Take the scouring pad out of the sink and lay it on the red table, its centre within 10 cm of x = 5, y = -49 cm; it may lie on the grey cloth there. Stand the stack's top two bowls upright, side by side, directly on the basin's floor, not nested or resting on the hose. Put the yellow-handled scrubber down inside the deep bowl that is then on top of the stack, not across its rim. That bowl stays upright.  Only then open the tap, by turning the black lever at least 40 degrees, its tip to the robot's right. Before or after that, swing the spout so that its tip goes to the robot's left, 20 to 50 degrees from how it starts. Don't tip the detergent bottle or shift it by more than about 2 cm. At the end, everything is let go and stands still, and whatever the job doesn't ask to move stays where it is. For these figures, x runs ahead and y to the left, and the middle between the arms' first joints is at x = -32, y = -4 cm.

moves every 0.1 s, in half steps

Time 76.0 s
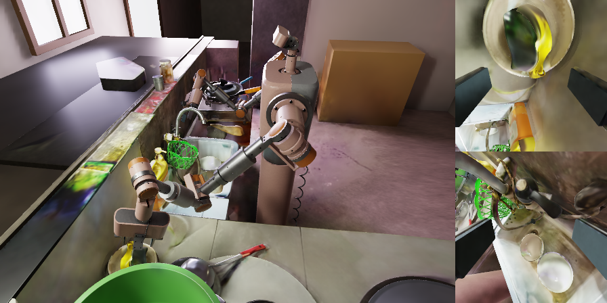C534 R445672585473561425447555564077e524683633 L430678389469593521405472487078e478667424

hold
hold
hold
hold
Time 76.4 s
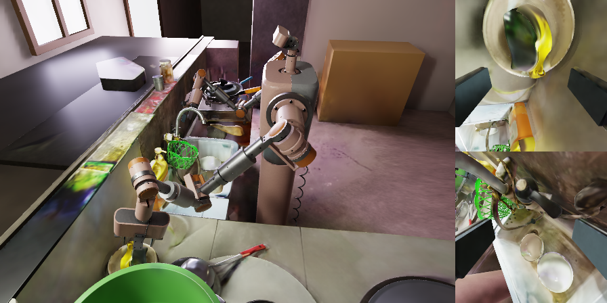C534 R445672585473561425447555564077e524683633 L430678389469593521405472487078e478667424

hold
hold
hold
hold
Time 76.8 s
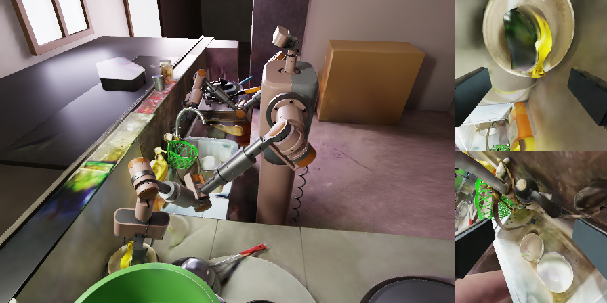C534 R445672585473561425447555564077e524683633 L430678389469593521405472487078e478667424

done
